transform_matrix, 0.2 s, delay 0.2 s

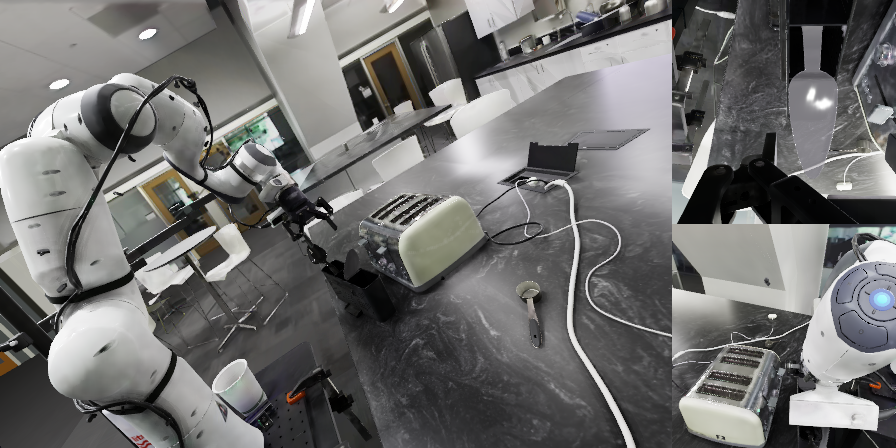R 388 318 230, 12 -55 -83, 97 22 -1, 80. Camera 326 -534 512, 12 95 -30, 84 -26 -48
matrix: -0.190 0.975 0.117 0.388 0.807 0.223 -0.547 0.318 -0.559 -0.009 -0.829 0.230; gripper: 0.080

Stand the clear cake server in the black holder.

done
